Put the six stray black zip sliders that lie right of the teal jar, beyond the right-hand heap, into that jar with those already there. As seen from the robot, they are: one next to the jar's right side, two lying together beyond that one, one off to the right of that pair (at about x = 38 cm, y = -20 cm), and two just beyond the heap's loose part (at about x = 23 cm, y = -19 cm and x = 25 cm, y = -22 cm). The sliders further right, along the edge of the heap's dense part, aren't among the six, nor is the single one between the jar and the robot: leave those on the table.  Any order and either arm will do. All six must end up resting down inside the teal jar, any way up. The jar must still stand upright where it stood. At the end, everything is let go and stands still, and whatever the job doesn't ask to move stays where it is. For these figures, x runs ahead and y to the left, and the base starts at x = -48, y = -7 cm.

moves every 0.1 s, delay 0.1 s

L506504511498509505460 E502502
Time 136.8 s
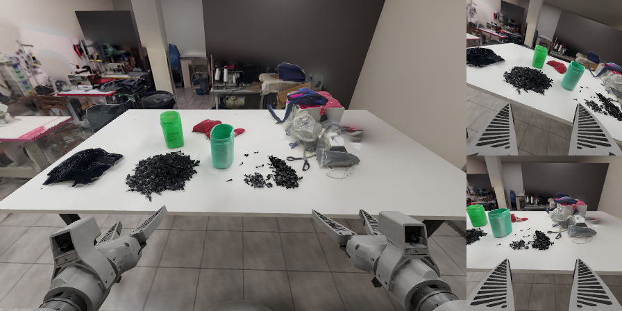C534 R570604334500535594600500500119e549562172 L439603333496537593595472515119e456561171 E500533

L511508522496519510460
L519505534496526513460e421557545
L521504539496528516460e406550562
L520506539495530519463
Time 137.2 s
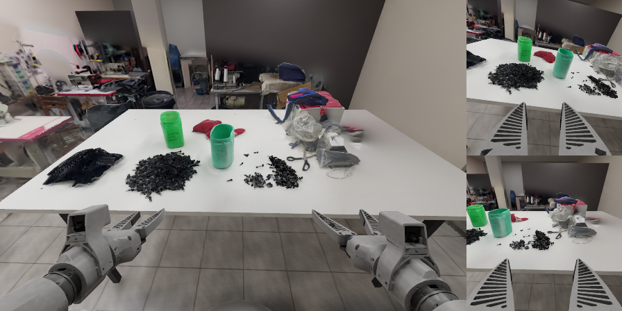C534 R570604334500535594600500500119e549562172 L443608340514544589599487491057e437574183 E500533

L517505539494531521485
L512503537493531522500
L507501535493530524500
L503500531492528525500
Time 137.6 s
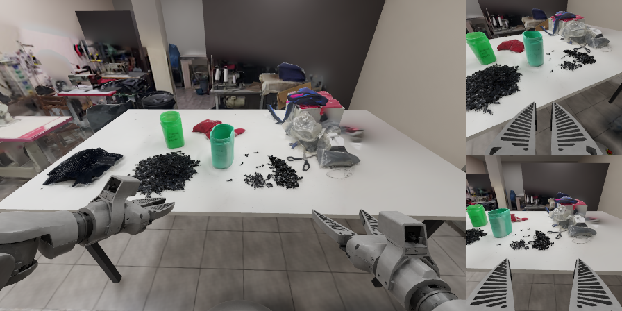C534 R570604334500535594600500500119e549562172 L450613353535559573587509451029e400576216 E500533

L498497527492526525500
L491491523492523525500e462409581
L487487521492520524500e479403574
L480479519493517523500
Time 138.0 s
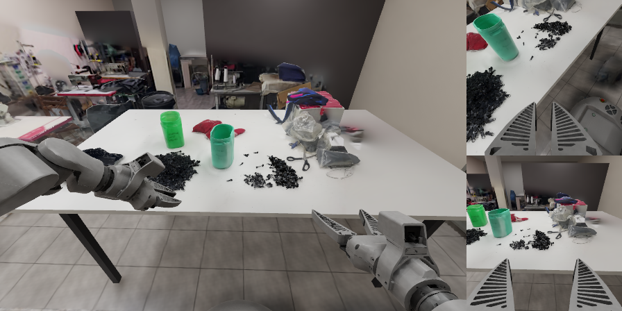C534 R570604334500535594600500500119e549562172 L453616358536580548557521421029e381551250 E500533

L476469519493515522500
L474462514492513521500e508448555
L470458510490513521500e511452555
L467453504488511520500e513442549
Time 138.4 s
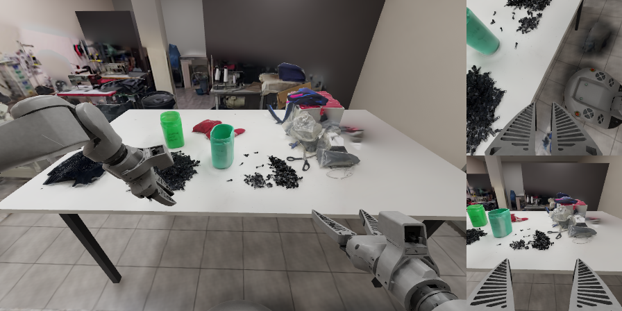C534 R570604334500535594600500500119e549562172 L449616358525592531536520409029e381530270 E500533

L465449499487509519500e515424542
L462446495487507518500e517411531
L458443491486506517500e521399521
L454441488486504515500e524395511
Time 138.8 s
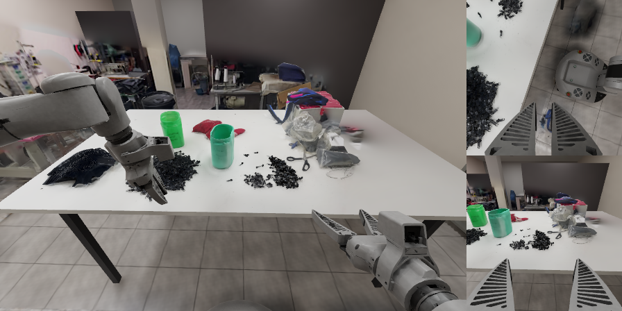C534 R570604334500535594600500500119e549562172 L444611355514598515525511404029e384517281 E500533

L451440483486503514500e527395503
L455446489491501511500e522413495
L460453496495499509500e516433490
L471461503500498506500e510455489
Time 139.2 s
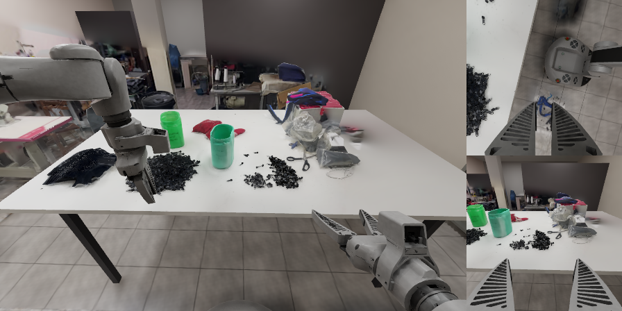C534 R570604334500535594600500500119e549562172 L436604349504600500520499402029e389499286 E500533

L489470512504499502500
L500489505
L501498500
hold
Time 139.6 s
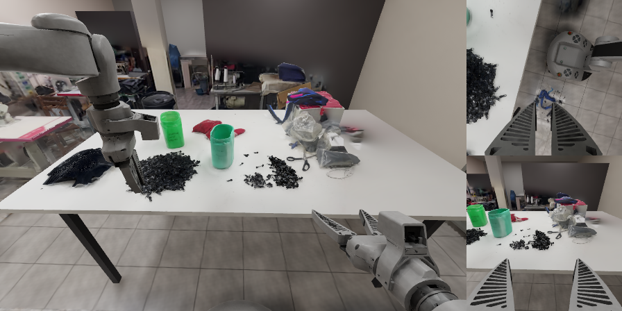C534 R570604334500535594600500500119e549562172 L431595351501600502521502402029e391489284 E500533

hold
B505498499
B510497498
B514496498
B518494497
B520493497
B520492497
